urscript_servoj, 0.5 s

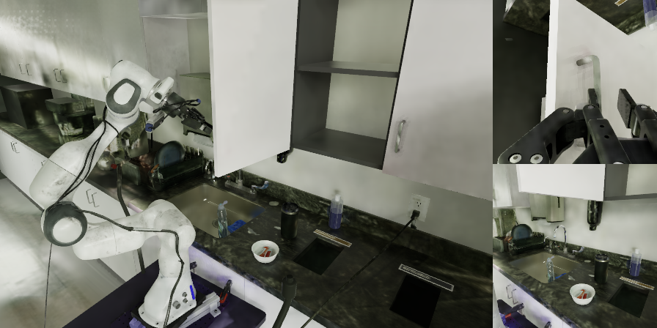R joints -20 -84 14 -133 -21 92 37, 153 -68 756, 44 -69 -58, 85 53 1, 27. Camera -609 -746 1048, 76 52 -38, 57 -82 0
servoj([-0.3429, -1.4595, 0.2484, -2.3163, -0.3662, 1.6061, 0.6448])
rq_move(178)

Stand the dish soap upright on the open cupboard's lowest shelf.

servoj([-0.4016, -1.2203, 0.3576, -2.2356, -0.1952, 1.5854, 0.7761])
rq_move(177)
